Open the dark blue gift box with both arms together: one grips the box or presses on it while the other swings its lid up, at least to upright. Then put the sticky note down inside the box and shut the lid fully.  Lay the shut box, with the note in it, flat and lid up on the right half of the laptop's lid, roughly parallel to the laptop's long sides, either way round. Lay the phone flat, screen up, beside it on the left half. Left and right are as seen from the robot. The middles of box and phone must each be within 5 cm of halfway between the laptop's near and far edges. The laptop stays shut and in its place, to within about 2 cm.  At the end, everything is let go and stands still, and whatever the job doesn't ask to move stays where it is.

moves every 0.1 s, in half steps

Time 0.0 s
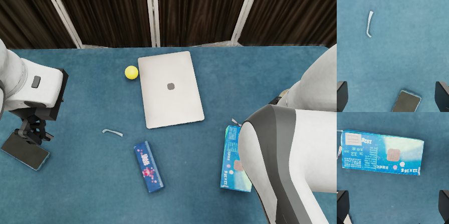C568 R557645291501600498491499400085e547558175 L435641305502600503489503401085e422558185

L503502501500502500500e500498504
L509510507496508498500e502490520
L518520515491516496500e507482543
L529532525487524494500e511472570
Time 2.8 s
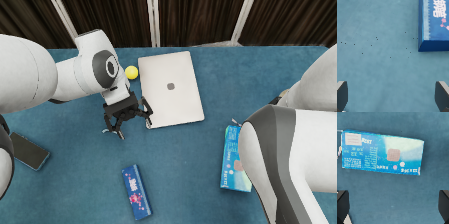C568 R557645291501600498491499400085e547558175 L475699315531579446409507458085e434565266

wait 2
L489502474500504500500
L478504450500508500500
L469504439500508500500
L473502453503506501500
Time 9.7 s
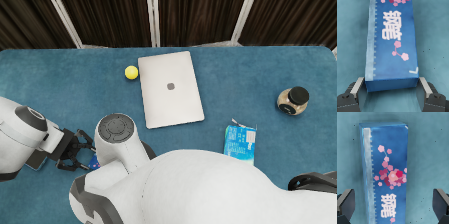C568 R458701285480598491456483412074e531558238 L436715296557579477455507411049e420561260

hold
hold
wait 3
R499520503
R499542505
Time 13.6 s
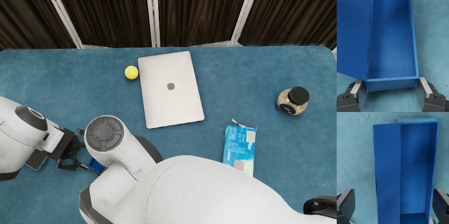C568 R462696293488599506455500411074e532556233 L436716297558579478455508411049e420561260

R506504506
R502500503
hold
hold
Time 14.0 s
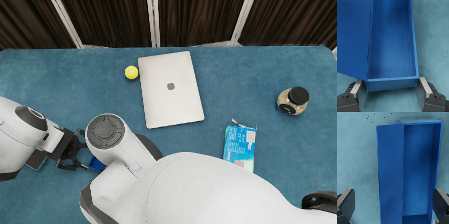C568 R462696294488599506455500411074e532557234 L436716297558579478455508411049e420561260

hold
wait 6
R493500511500498500500e496504509
R474498539498492497500e487514533
R455498578495486491500e475532564
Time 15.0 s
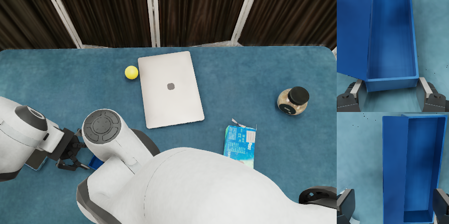C568 R459695298490599505459500409074e531558237 L436716297558579478455508411049e420561260

R449502611492486486500e465548586
R462506620493486483500e463554587
R478506601495488484500e468550568
R489504564498492489500e479532540
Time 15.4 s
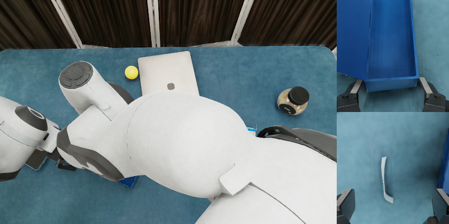C568 R453696319499600500467499406074e525567251 L436716297558579478455508411049e420561260

R496502525501498495500e490514515
R501502502
R501502497
hold
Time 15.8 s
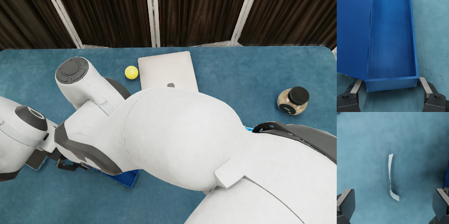C568 R453696320500600500468500405074e524568252 L436716297558579478455508411049e420561260

R502502503
R502502503
hold
hold
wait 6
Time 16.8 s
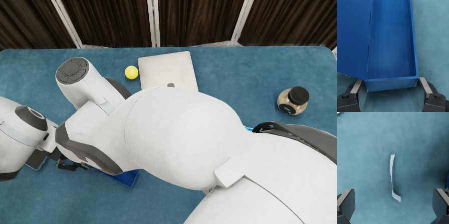C568 R453696321500600500467500405074e524569253 L436716297558579478455508411049e420561260

R498524504500498500460
R496546505500498500460
R494564506498498501460
R497560506500498500469
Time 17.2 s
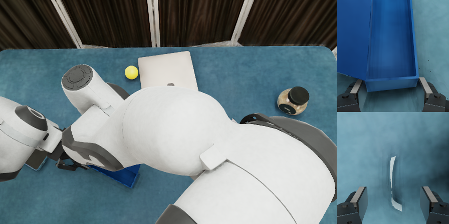C568 R452706321500600500469500405046e522573257 L436716297558579478455508411049e420561260

R499550505500498500479
R498550504500500500488
R498542501
R499530503
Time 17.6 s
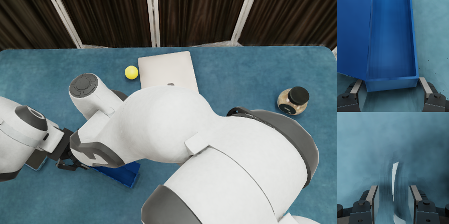C568 R452716322500600500469500405029e519578261 L436716297558579478455508411049e420561260

R498510501500500500470
R498502501500500500470
R500500500500500500473
R502500499500500500484
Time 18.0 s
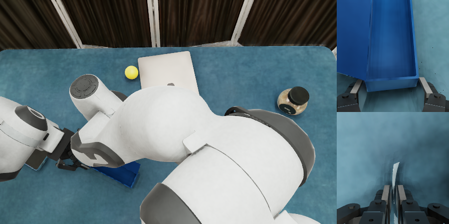C568 R452717322500600500469500405005e519579262 L436716297558579478455508411049e420561260

R500500500500500500493
hold
R500474500
R500450500
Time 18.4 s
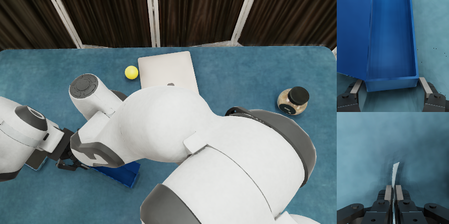C568 R452714322500600500469500405002e519577261 L436716297558579478455508411049e420561260

R501424497
R503420494
R502420496
R502416496
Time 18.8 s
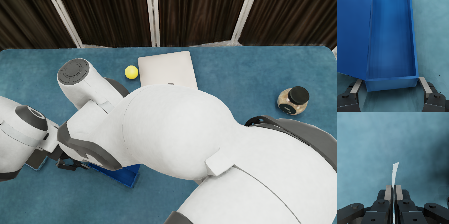C568 R452698322500600501469501405002e523570254 L436716297558579478455508411049e420561260

R501446497
R501482495
R501512497
R500508500
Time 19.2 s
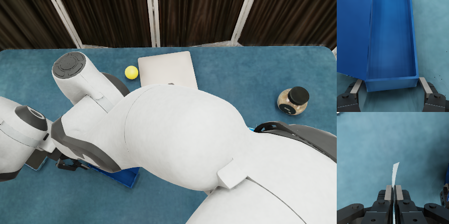C568 R452694322500600500469500405002e525568252 L436716297558579478455508411049e420561260

R498496501
R499496498
hold
hold
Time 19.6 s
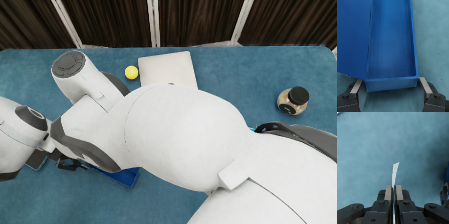C568 R452693322500600500469500405002e525567251 L436716297558579478455508411049e420561260

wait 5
R504500475500502500498
R509498448500506500498
R514494429502508499498
R513492432502508499498
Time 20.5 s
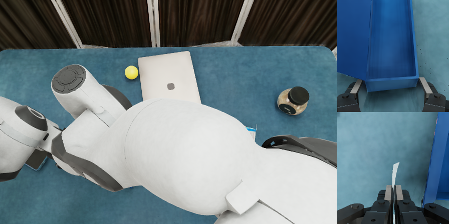C568 R454693312501600500465500406002e526564246 L436716297558579478455508411049e420561260

R512494437500508500498
R511498440500508500498
R513496439500508500498
R511494436500508500498
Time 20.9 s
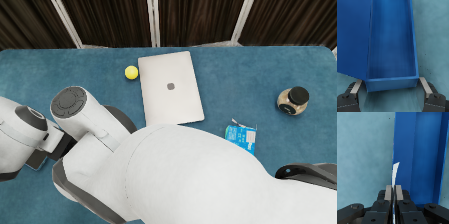C568 R456692301501600499461500408002e528560240 L436716297558579478455508411049e420561260

R511498436501506502498
R512502437503506501498
R511524447502506499498
R509542460500506500498
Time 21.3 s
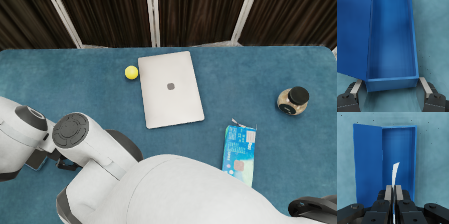C568 R458695287501600499456500410002e529557233 L436716297558579478455508411049e420561260

R504560484
R501566497
R498564504
R497562502
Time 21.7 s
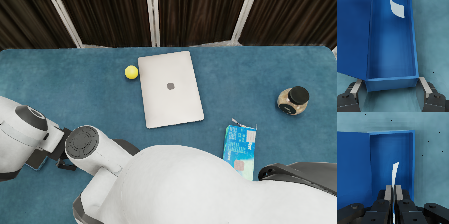C568 R459708285500600499455499411002e525561241 L436716297558579478455508411049e420561260

R498548504
R499536505
R498514504502500499514
R498504501502500499507
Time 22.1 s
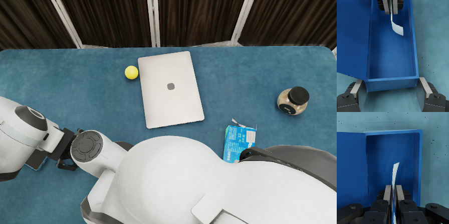C568 R458714286500600499455499410008e522565245 L436716297558579478455508411049e420561260

R498500501502500499505
hold
R499468503
R500436504
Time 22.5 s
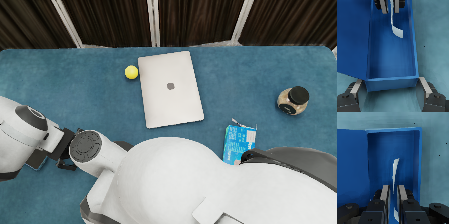C568 R458711286500600500455500411009e523564243 L436716297558579478455508411049e420561260

R507420512504500507500
R515434517506500515500
R520456523508500518540
R519458524507500517540
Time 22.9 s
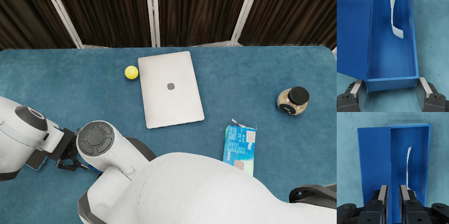C568 R461698291491599505455501411017e530557235 L436716297558579478455508411049e420561260

R507468512503500510540
R502488499499498503540
R499506494499498498540
R497504499500500500534
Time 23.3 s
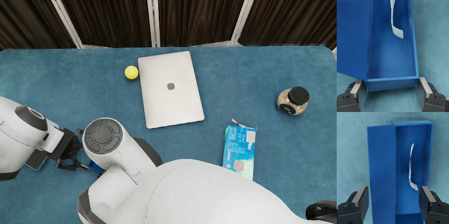C568 R461695291488599506456500410054e532556232 L436716297558579478455508411049e420561260

R498498501500500500525
R500500500500500500516
R500500500500500500507
hold
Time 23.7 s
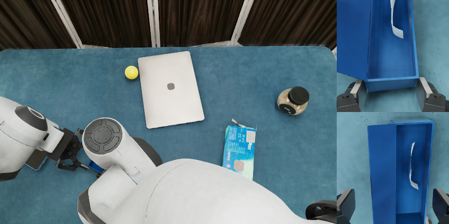C568 R461695291488599506456500410074e532556232 L436716297558579478455508411049e420561260

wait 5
R500518500
R499538498
R497546495
R493538492
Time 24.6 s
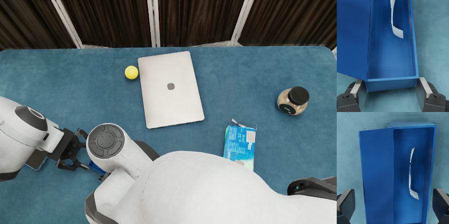C568 R461702290488599506455500410074e530558237 L436716297558579478455508411049e420561260

R489514481
R484502470
R480498463
R482498462
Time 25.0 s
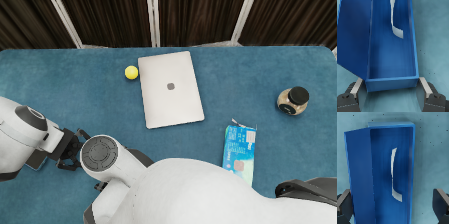C568 R457703284488599506456500410074e528559236 L436716297558579478455508411049e420561260

R483506464
R484512465
R486520473
R488524479
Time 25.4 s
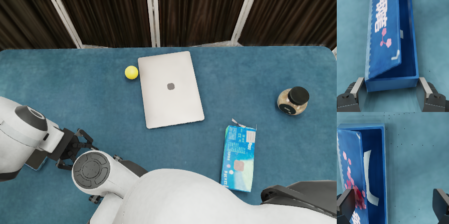C568 R454706278488599506456500410074e526559236 L436716297558579478455508411049e420561260

R494530490
R495532496
R498526501
R497520502
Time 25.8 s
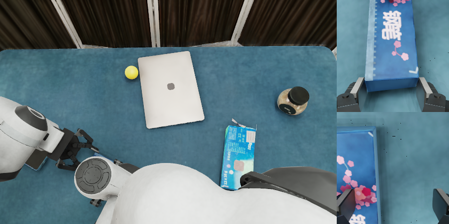C568 R454711276488599506455500410074e522562239 L436716297558579478455508411049e420561260

R498508501
R497506499
R499488503
R501472509
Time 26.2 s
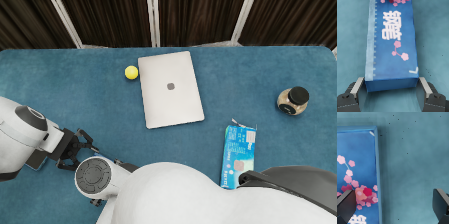C568 R454711277488599506455500411074e522562239 L436716297558579478455508411049e420561260

R506472526
R513486539
R513504541
R509508539
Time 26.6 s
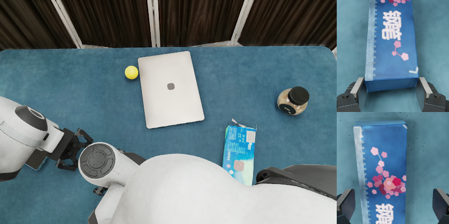C568 R456708284488599507455501411074e525561240 L436716297558579478455508411049e420561260

R504516526
R502528511
R498540501
R497538502
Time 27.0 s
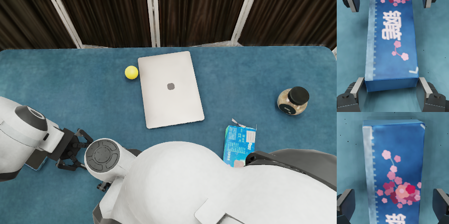C568 R457714286488599506455500410074e523564244 L436716297558579478455508411049e420561260

R498520504500500500460
R499506503500500500460
R499498503500500500460 L499500498500498500525
R500498500500500500460 L500500500500498500525
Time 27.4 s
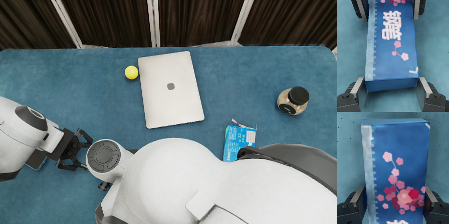C568 R457716287488599506455500411050e521566246 L436716297557579478455508411053e420561260

R500500500500500500460 L500500500500498500525
R499500498500500500460 L503498501500500500518
R500482500500500500460 L500470504500500500519
R502464499500500500460 L497446506500500500511
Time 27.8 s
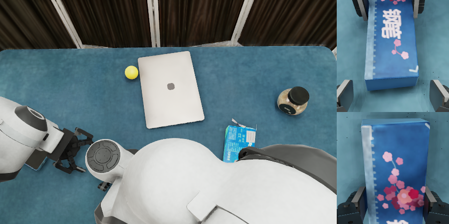C568 R456714287488599506455500411049e522565245 L436714297557579478455507411080e420560258

R511446496 L493428504499500498510
R520444491 L493432500
R528448484 L493440500
R532448483 L492438502
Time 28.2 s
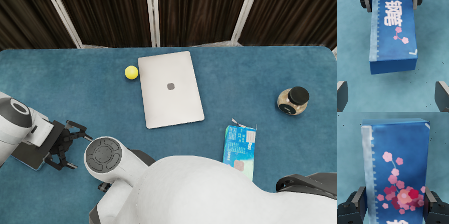C568 R460704285488599506455500411049e529559237 L434701298557579478455508411085e421555247

R522468490 L497460499
R507488496 L500484496
R496504500 L501504495
R498504504
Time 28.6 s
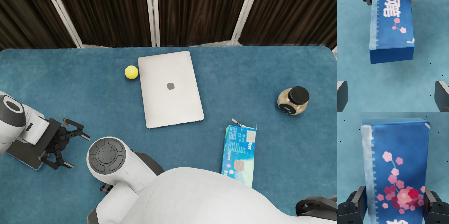C568 R462701284488599506455500411049e531556233 L433698298557579477455507411085e421554243

R500498504 L502496503
L503496501
L503496501
L503496501
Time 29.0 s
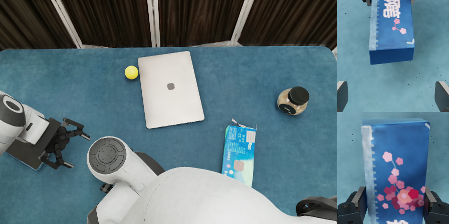C568 R462701284488599506455500411049e531556233 L433698298558579477455507411085e421554243

hold
hold
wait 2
R516500523499508498490 L472500503503498510500
R531500549499518498490 L443498506507498519500
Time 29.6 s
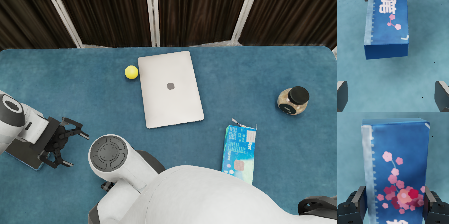C568 R464701287489599506452500413049e532557233 L430698299555581479456507411085e421554242

R540500564499520498490 L426496504509500523500
R536502560500520500490 L431496501508500521500
R533504552499520498490 L431500506506498522500
R535502556499520498490 L431498506507498524500
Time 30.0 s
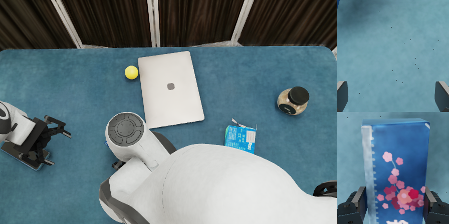C568 R473700299490599508439500421049e534557237 L416697300541590485456505411085e421552236

R537502559499518498490 L431496506507500524500
R535502559500520500490 L430498504509500523500
R536504558500520500490 L430498504508498521500
R535504556499520498490 L429498505508498521500
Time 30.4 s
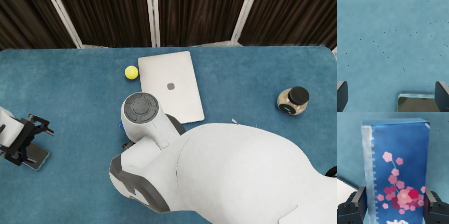C568 R481700311492599509428500431049e535559241 L402696302527596491456504410085e420552233

R536502558499520498490 L430496504507500524500
R535502559499520498490 L431498506507500524500
R535502559500520500490 L433498505507498524500
R535504559500518500490 L429498505508498521500
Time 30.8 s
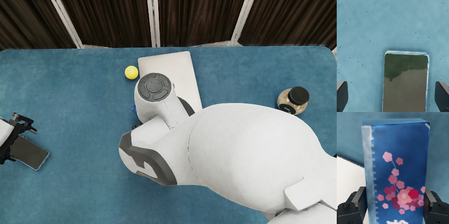C568 R488700324493599510418500442049e536560245 L388695303512599496457502410085e420552231

R535502559500518500490 L430498504508500521500
R535502556499520498490 L430498504509500523500
R535502559500520500490 L458502504504500514500
R535504559500520500490 L487504501
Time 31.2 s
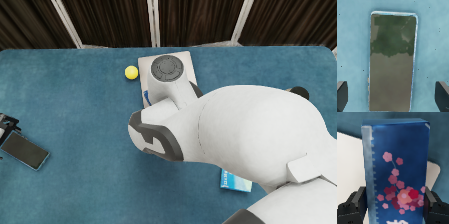C568 R496700336495599511411501455049e537563250 L377695304500600501457501410085e419552231

R536504558500520500490 L502502503
R535504559500520500490
R533502560500520500490
R535504559500520500490
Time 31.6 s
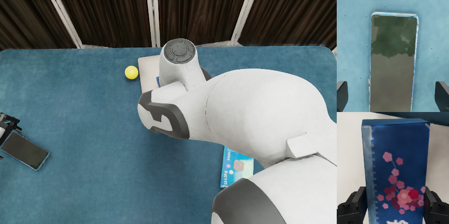C568 R504700348497599512405501468049e538566255 L378695304500600501457501410085e418552232

R536504558500520500490
R535502559500520500490
R534510557498520501490
R532516558500520500490
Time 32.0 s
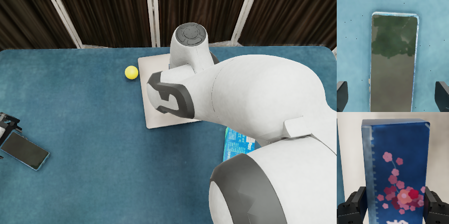C568 R512701360499599513401501483049e538570261 L377695304500600500457501410085e418552232

R522542541500514500490
R513558525500508500490
R501548509
R500526507
